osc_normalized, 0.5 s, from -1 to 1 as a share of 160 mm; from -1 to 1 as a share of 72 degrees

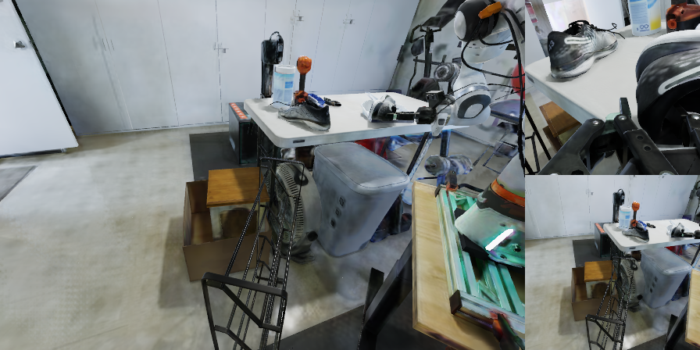R 328 -481 61, 97 20 -16, 16 -97 -20, 40. Camera 339 676 370, 40 -73 -55, -86 -50 4

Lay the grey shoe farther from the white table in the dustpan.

[0.002, 0.023, 0.050, 0.129, 0.028, -0.022, -0.50]
